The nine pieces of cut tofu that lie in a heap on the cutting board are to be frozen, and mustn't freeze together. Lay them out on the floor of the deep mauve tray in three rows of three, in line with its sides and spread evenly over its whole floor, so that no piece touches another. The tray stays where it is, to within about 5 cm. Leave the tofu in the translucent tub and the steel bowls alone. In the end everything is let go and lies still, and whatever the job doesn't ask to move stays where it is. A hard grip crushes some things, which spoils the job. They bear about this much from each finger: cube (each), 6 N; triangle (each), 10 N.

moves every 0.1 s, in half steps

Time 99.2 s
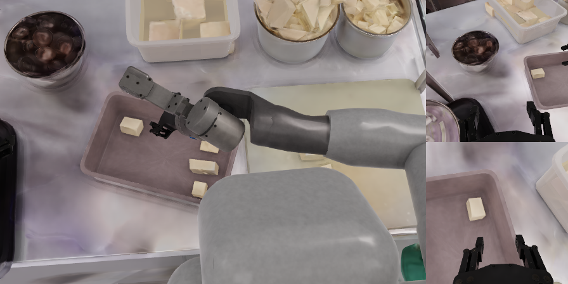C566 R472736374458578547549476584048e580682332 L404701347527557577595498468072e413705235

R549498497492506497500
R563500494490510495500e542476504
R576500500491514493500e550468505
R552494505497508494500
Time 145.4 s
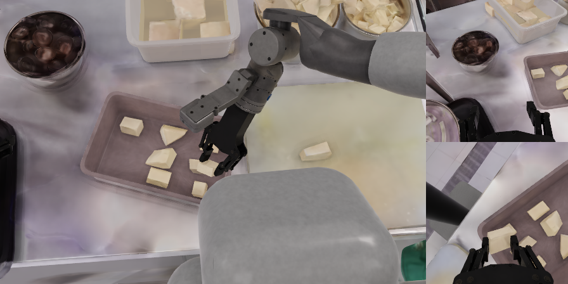C566 R496726341458577452435512575032e584639335 L404701347527557577595498468072e413705235

R436500516496522502500
R426500513494522501500
R453500507498514500500
R453500509498514502500
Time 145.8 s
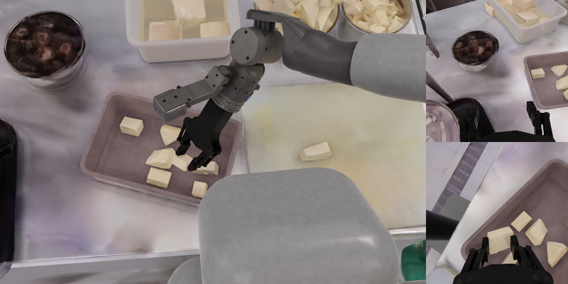C566 R484725343451576456446514583032e579642336 L404701347527557577595498468072e413705235

R436500514496520502500
R426502513496524502500
R451500507496514502500e485528505
R451500507496514502500e485534505
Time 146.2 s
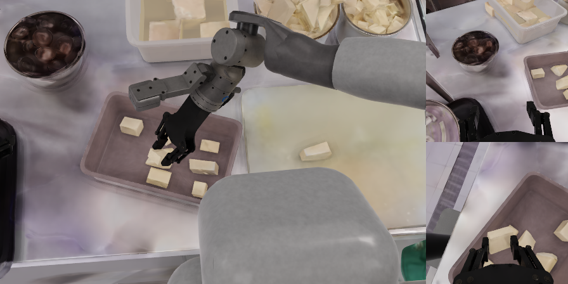C566 R472725346445574461458516590032e574646337 L404701347527557577595498468072e413705235

R435500512496522504500
R425500509495522506500
R451500505496514504500
R457518506496516502500
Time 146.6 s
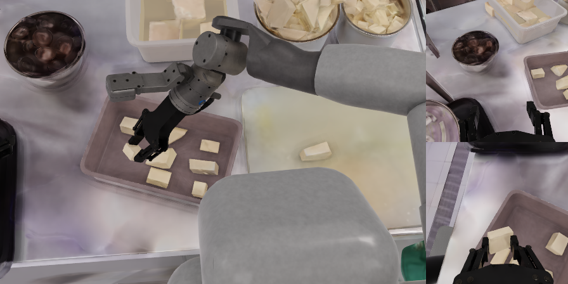C566 R460725349438572468471517594032e569651337 L404701347527557577595498468072e413705235

R446534513496524502500e480556500
R439542506496524504500e474568497
R462524500496514504500
R480538498496512504500
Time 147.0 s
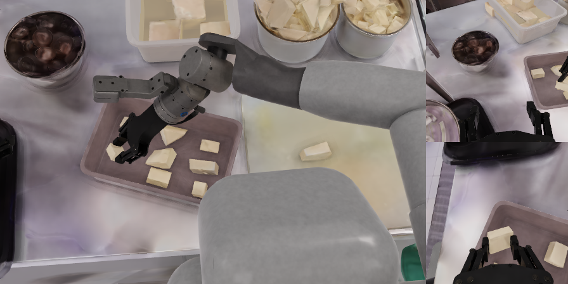C566 R451732351433570475484519597032e566660337 L404701347527557577595498468072e413705235

R483560504496522504500
R484570496494522503500
R490542495496512502500e507552491
R496534498e503544490
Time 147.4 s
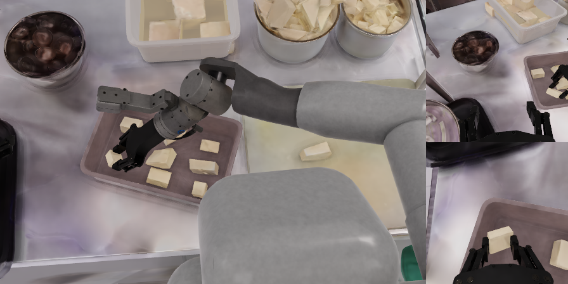C566 R449743351429569482494520598032e566670336 L404701347527557577595498468072e413705235

R498534500
R500538498
R496532496
R498522498
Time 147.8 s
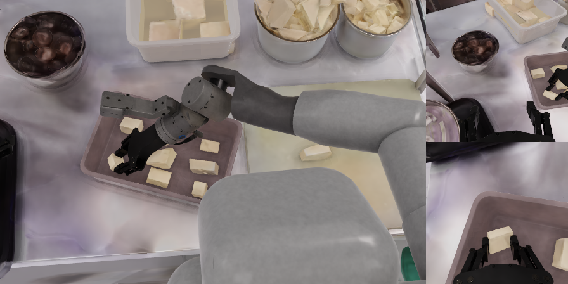C566 R449749351429568482495521598032e565674334 L404701347527557577595498468072e413705235

R498518498
R498516498
R498516496e501522494
R500516496e501522492
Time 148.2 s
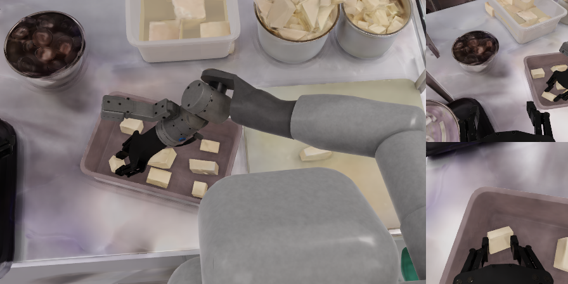C566 R449752351429568482495520598032e565677334 L404701347527557577595498468072e413705235

R498514496
R500514500
R498508500
R498506496500500500514
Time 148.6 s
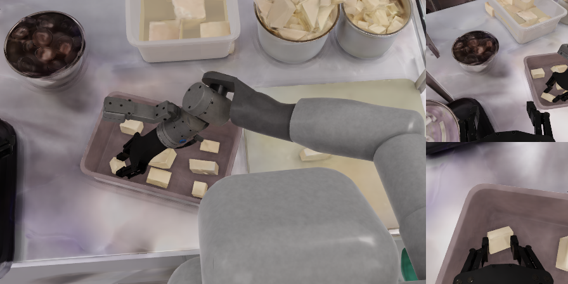C566 R449753351429568482495521598034e564678333 L404701347527557577595498468072e413705235

R498504498500500500508
R498504498
hold
R498502496
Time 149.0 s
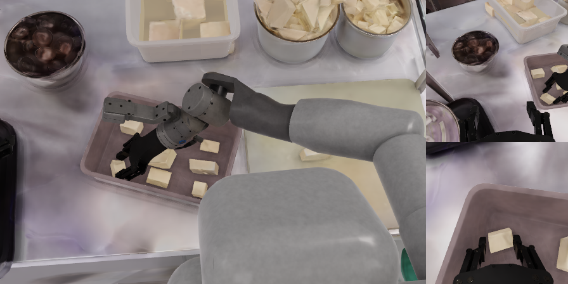C566 R449754351429568482495521598040e564678333 L404701347527557577595498468072e413705235

hold
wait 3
R500484500
R500466500
R505442507
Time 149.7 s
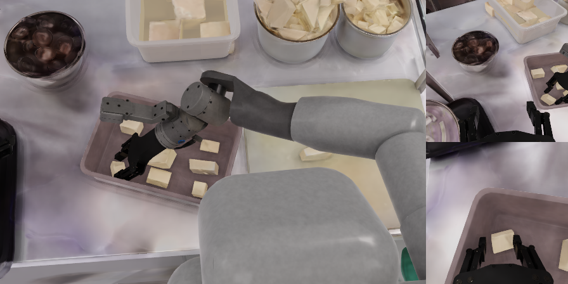C566 R449750350429568481495521598040e566677334 L404701347527557577595498468072e413705235

R509430509
R533420509e555476510
R557414510e578474508
R571444511502500502500
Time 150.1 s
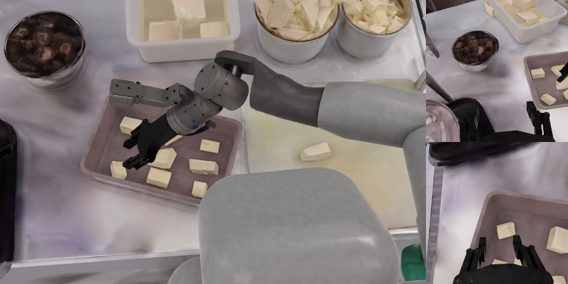C566 R457736351429568482495521598040e577672335 L404701347527557577595498468072e413705235

R571476509504496500500
R574494507
R550494507
R550498505504498498500
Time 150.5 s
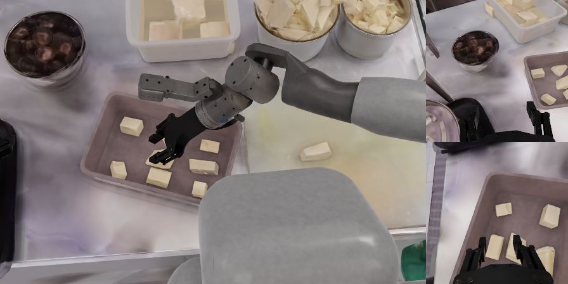C566 R469734352430569482493519598040e588669335 L404701347527557577595498468072e413705235

R564500504504496498500
R575502510504496498500e562502482
R552500507e542508486
R548500503500500500500
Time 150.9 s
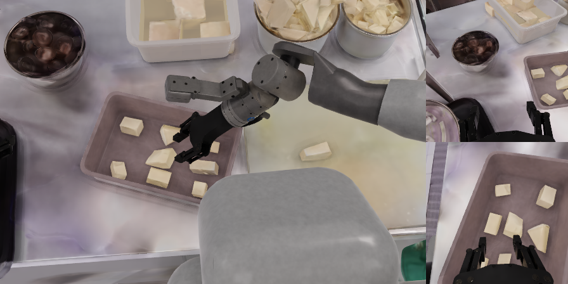C566 R481734353431570482490517598040e598668332 L404701347527557577595498468072e413705235

R562500502504496498500
R575502510504496498500
R550500507
R552502507504498498500
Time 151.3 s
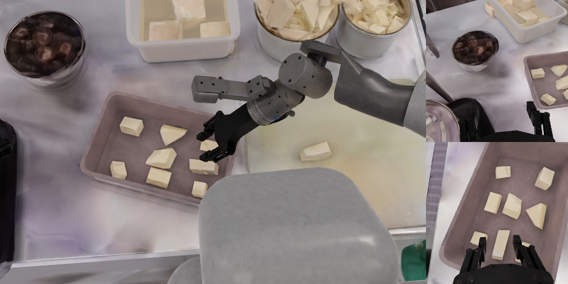C566 R493735353432571481488514598040e606666329 L404701347527557577595498468072e413705235

R564500502506494499500
R575502510506496497500e549498471
R550500507e532504479
R548498505502498500500
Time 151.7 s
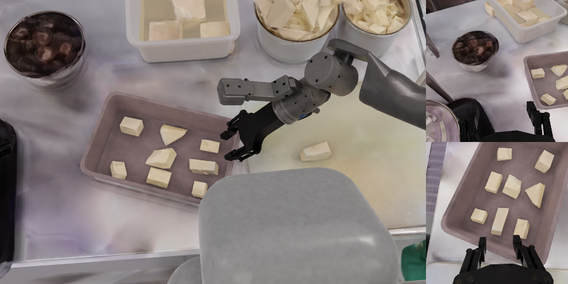C566 R505736354434573482485511598040e614665324 L404701347527557577595498468072e413705235

R564500502504496500500
R575504510504498498500
R550502505
R550500505504498498500
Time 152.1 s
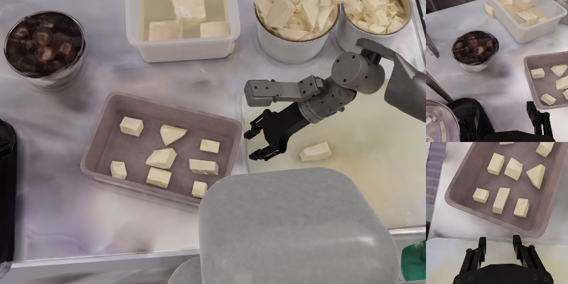C566 R517737355435574482482508598040e621664320 L404701347527557577595498468072e413705235

R564500504506494499500
R575502510506496499500
R552500507e525504474
R552500507502500498500e525506474
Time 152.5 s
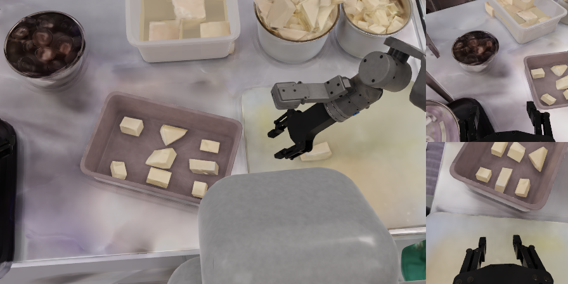C566 R529737356436575482479505598040e627663314 L404701347527557577595498468072e413705235

R562502504502498498500
R570502507504498498500
R548502507
R540500506
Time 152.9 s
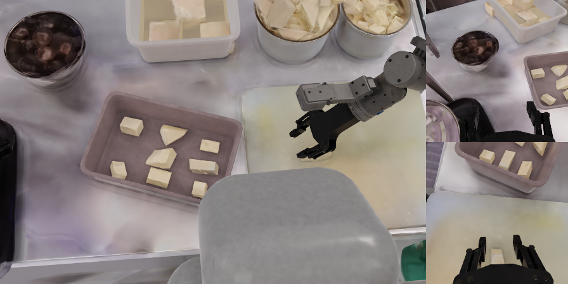C566 R540738356437576483477503597040e631662310 L404701347527557577595498468072e413705235

R540500504502498500500
R540500506
R530500505
R524500504502500498500
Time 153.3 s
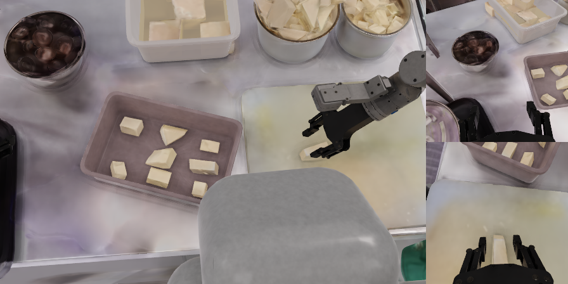C566 R546738357437576483476502597040e633662307 L404701347527557577595498468072e413705235

R516498504
R512502503
R510506501
R512510501
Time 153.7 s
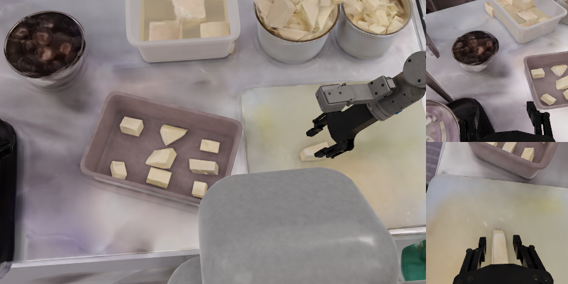C566 R548739357438576483476502597040e633662307 L404701347527557577595498468072e413705235

R512510501502500500500
R512510501
R510508501
R506504503
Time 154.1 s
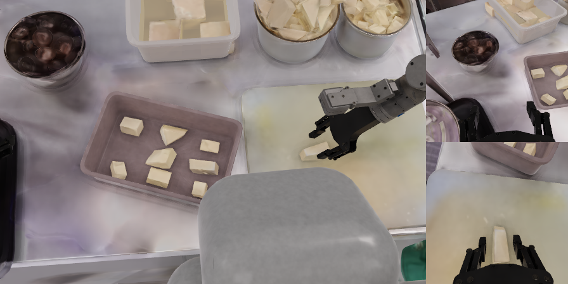C566 R550741357438576483475501597040e633662306 L404701347527557577595498468072e413705235

R504500502
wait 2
R502516500
R502534500498504500500
R500538498
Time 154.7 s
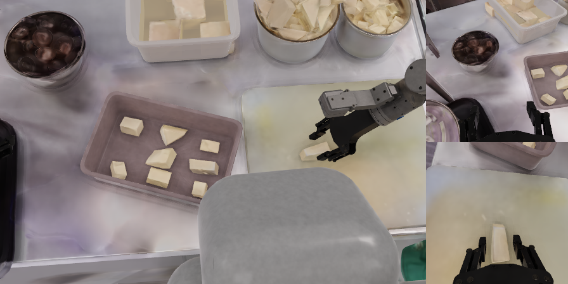C566 R550745357437576484477501597040e633663306 L404701347527557577595498468072e413705235

R500534498
R500526498
R500522498
R498512500500498500495
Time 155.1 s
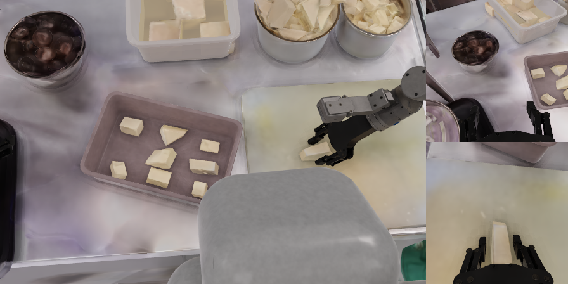C566 R550750357437576484477501597040e632665307 L404701347527557577595498468072e413705235

R498504500500498500495
R498500500500500500495
R498500498500500500495
R498500498500500500495
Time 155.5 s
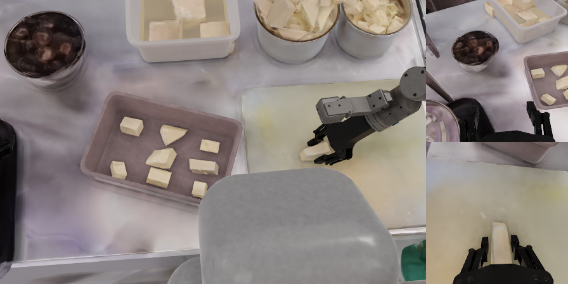C566 R550750357437576484477501597033e632665308 L404701347527557577595498468072e413705235

R500500500500500498495
R502500500500500498495
R500498500500500500495
R500500500500500500495
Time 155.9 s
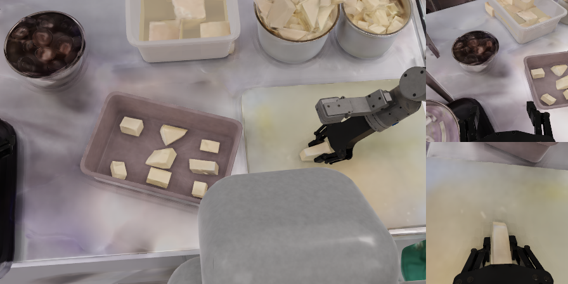C566 R550750357438577484477502597027e632665308 L404701347527557577595498468072e413705235

R500500500500500500495
R500498500500500500495
R500498500500500500495
R500490500500500500509
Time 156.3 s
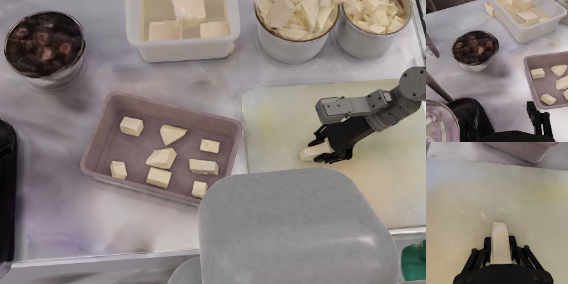C566 R550750357438577484477502597026e632665308 L404701347527557577595498468072e413705235

R500480500
R500460502
R500444504
R500462504
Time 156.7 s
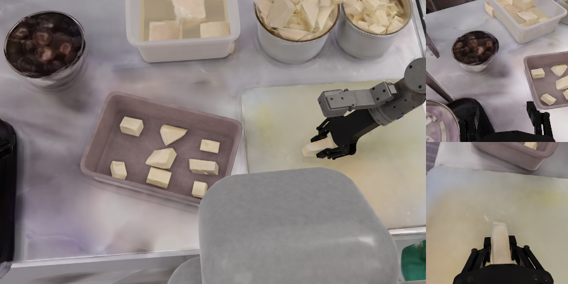C566 R550742357438577484477502597026e633662306 L404701347527557577595498468072e413705235

R500488504
hold
hold
R494478499500502500500
R486456501
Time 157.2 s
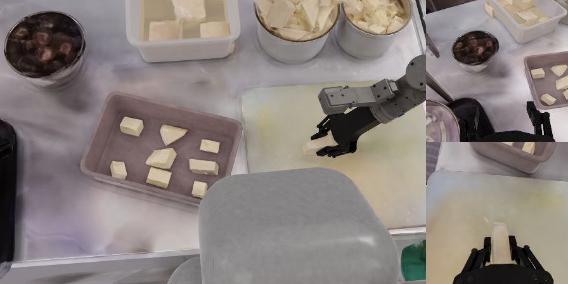C566 R549739357438577484477502597027e633662306 L404701347527557577595498468072e413705235

R459460506502504502500
R437476506504506500500
R434486501502504500500
R432490501502506502500
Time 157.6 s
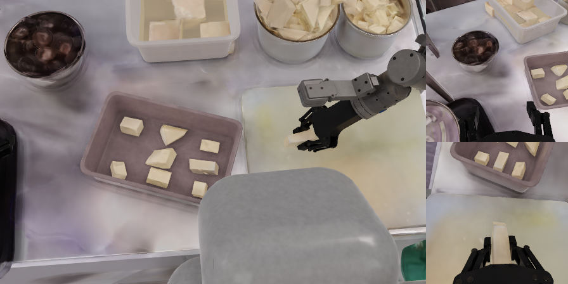C566 R538735358437577488482501598027e631661309 L404701347527557577595498468072e413705235

R429496505502508500500
R424498498502506500500
R450498499e484520515
R452498497500504502500e484522515
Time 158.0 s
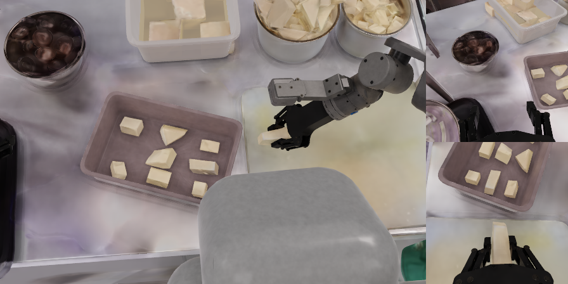C566 R526734359436577493487499599027e627664314 L404701347527557577595498468072e413705235

R438498502500510502500
R424496498502510500500
R450498497
R450498497502504502500
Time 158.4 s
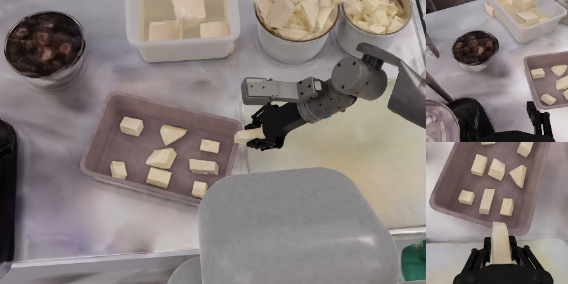C566 R514734360436577498494498600027e622667318 L404701347527557577595498468072e413705235

R437500504502510500500
R424498498502510500500
R450498497e473528513
R452498495500504502500e471532511
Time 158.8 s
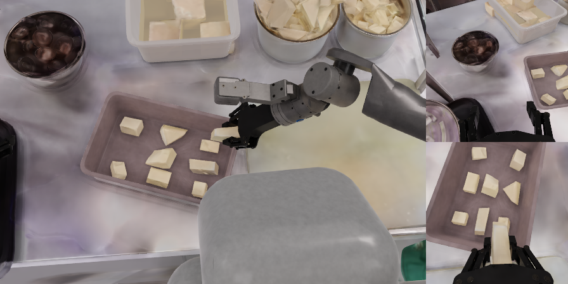C566 R503734360436577503500497600027e616671322 L404701347527557577595498468072e413705235

R436498500500510502500
R422496498502510502500
R450498499502506500500
R452498499500506500500
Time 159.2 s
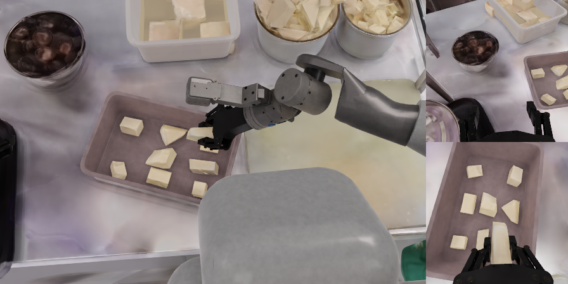C566 R491733361436577508507496600027e607676326 L404701347527557577595498468072e413705235

R437498506500510500500
R424498498502508502500
R452500499
R452500497500506500500
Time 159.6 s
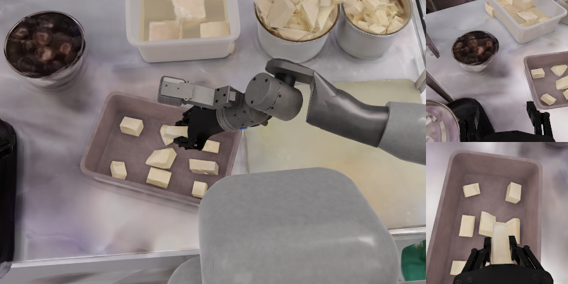C566 R480733362437577513513494599027e597680329 L404701347527557577595498468072e413705235

R439498506500510500500
R422496496500506502500
R452498499
R452504497500504500500
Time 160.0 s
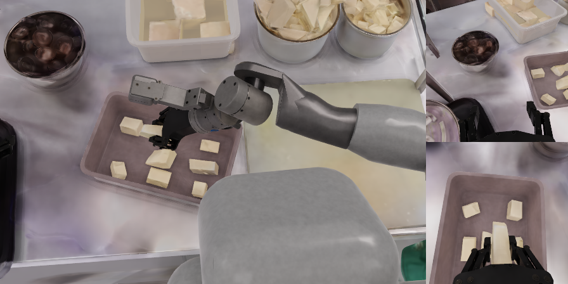C566 R468733362437576516517494598027e586684330 L404701347527557577595498468072e413705235

R439512506500506500500
R424512496500504502500
R456508502
R468528499e470496503
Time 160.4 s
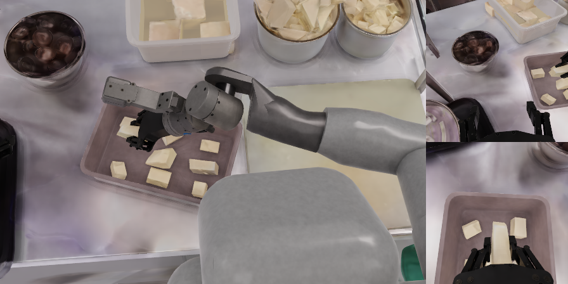C566 R457736362437576518520494598027e576686330 L404701347527557577595498468072e413705235

R468550503500502500500e466500501
R466556501
R480532500
R492530497
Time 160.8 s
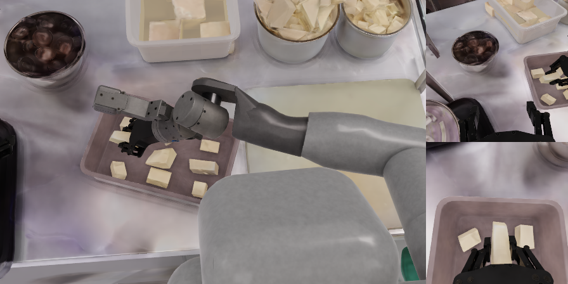C566 R452744363438576519521493598027e571687330 L404701347527557577595498468072e413705235

R494534499
R495538493
R494530495
R496518496
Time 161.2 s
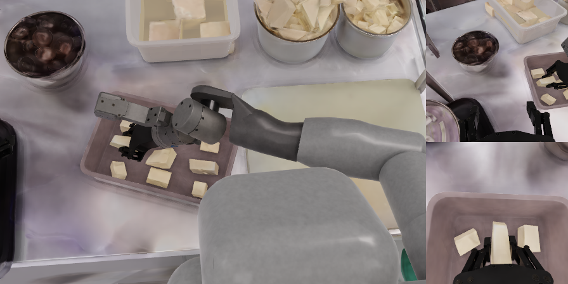C566 R451750363438576519521493598027e569688329 L404701347527557577595498468072e413705235

R498514498
R498514498
R498516496
R496514496
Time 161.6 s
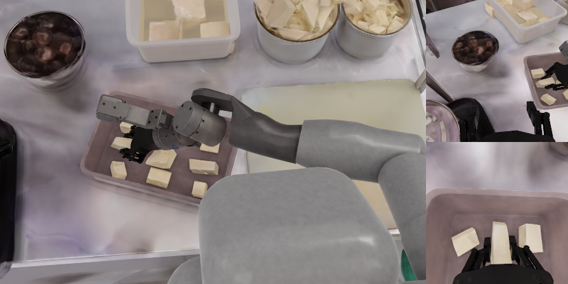C566 R451752363438576519521493598027e569689328 L404701347527557577595498468072e413705235

R496514496
R498514496
R498510496500500500514
R498506498500500500507
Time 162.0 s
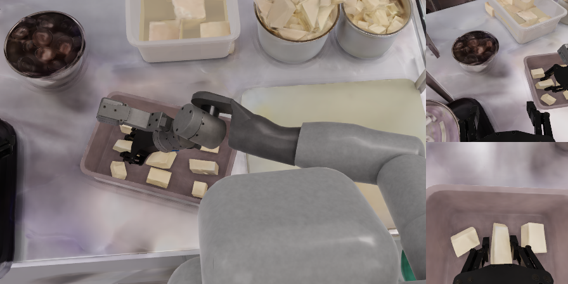C566 R451754363438576519521493598033e569690328 L404701347527557577595498468072e413705235

R496502498
hold
hold
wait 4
R500486500
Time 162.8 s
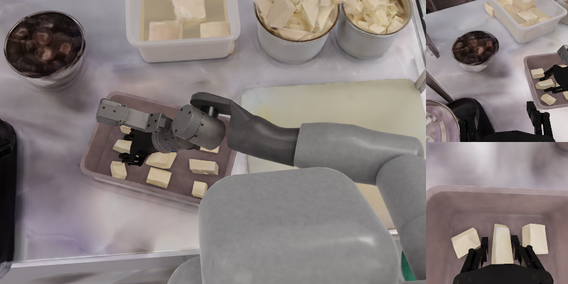C566 R451754362438576519521493598034e569690328 L404701347527557577595498468072e413705235

R500470500
R504446502
R510436505
R532428503
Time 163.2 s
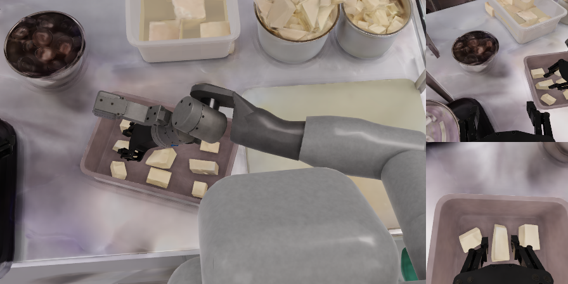C566 R453745362438576518521494598034e572687329 L404701347527557577595498468072e413705235

R554424499
R568446501500502500538
R570468499502500500538
R571482497500500500526
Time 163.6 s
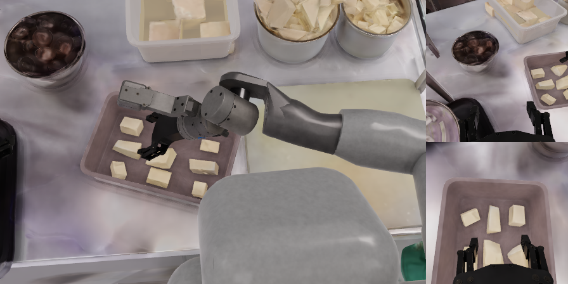C566 R466736361438576519521493598067e585685330 L404701347527557577595498468072e413705235

R571488493500500500508
R573490493
R573492491e574476487
R573490493e572472485
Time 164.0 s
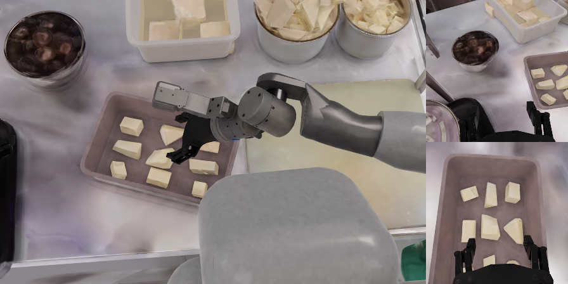C566 R480734359438576518521494598071e599682327 L404701347527557577595498468072e413705235

R575490497
R573490495
R573490493
R573490493
